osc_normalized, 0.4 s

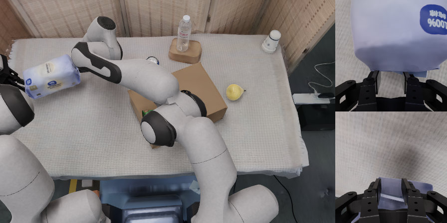R 655 322 117, 0 54 -84, -93 -32 -20, 30. L 560 558 113, 16 -38 -91, -94 -34 -2, 30. Camera -17 -47 1121, 40 -2 -92, -2 -100 2

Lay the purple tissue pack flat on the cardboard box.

[-0.078, -0.169, 0.218, 0.008, 0.000, -0.001, 0.29, -0.068, -0.159, 0.213, -0.002, -0.001, -0.001, 0.29]
